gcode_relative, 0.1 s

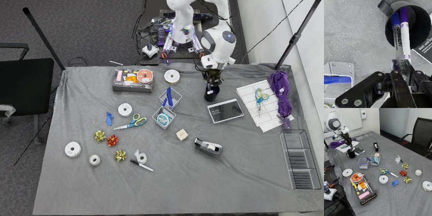R 459 123 171, 15 -12 -98, 62 78 0, 14. Camera 1221 -157 1392, -45 1 -89, 1 100 0

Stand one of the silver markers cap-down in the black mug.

G91 G1 X0.0 Y0.0 Z0.0 A0.0 B0.0 C0.0 S0.0
